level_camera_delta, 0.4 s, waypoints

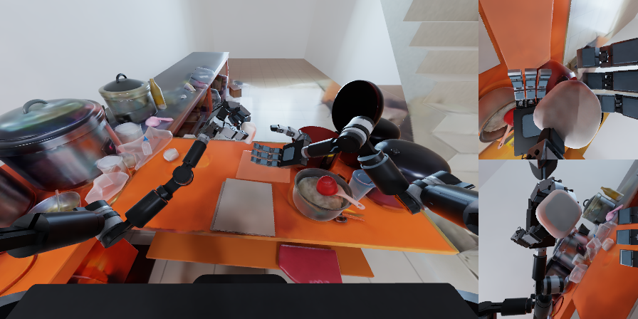R 114 383 574, -87 -50 4, 50 -87 3, 114, tips -109 -41 144, -160 -172 132, -134 -193 131, -109 -214 122. L 24 346 575, 79 61 -5, 3 5 100, 40, tips -106 58 137, -121 126 124, -89 138 133, -56 143 123. Base. Camera 686, 0 66 75, 100 0 0

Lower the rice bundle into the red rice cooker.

R432463500500500500499t500499500i500500500m500500500r500500500 L500500500500500500497t500500500i500500500m500500500r500501500 B500500500
